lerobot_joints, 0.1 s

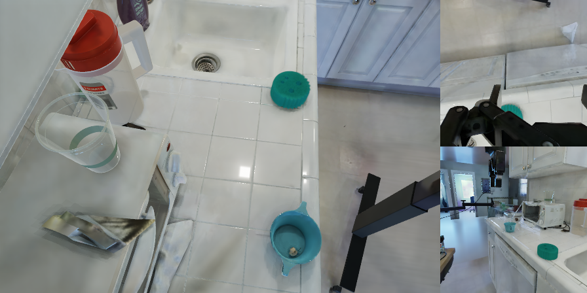R joints 4 -29 1 -142 3 112 -8, 385 44 525, -4 4 -100, -18 98 5, 88. Camera 589 570 824, 20 -42 -89, -90 -43 0
{"j1.pos": 4.1, "j2.pos": -28.7, "j3.pos": 0.5, "j4.pos": -141.7, "j5.pos": 3.3, "j6.pos": 111.8, "j7.pos": -7.9, "grip.pos": 100}

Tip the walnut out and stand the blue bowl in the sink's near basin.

{"j1.pos": 11.0, "j2.pos": -13.3, "j3.pos": -0.2, "j4.pos": -133.0, "j5.pos": 12.5, "j6.pos": 120.1, "j7.pos": -23.0, "grip.pos": 100}
